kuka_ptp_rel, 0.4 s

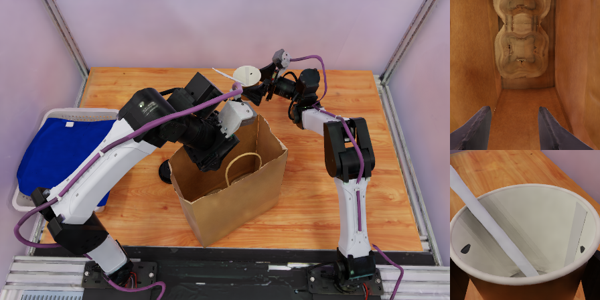R joints 12 138 95 52 -56 12, 561 -41 170, 37 92 10, 93 -37 -8, 79. L joints -50 93 118 -84 7 7, 201 48 313, 24 -46 -85, -86 -51 4, 35. Camera -162 11 959, 51 2 -86, 2 -100 0

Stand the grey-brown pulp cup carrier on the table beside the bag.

R: PTP_REL {A1 -0.13, A2 1.39, A3 1.12, A4 0.55, A5 0.21, A6 0.57}
R: GRIP(78.2)
L: PTP_REL {A1 -1.16, A2 -0.21, A3 -11.02, A4 5.13, A5 -1.55, A6 -0.76}
L: GRIP(35.7)
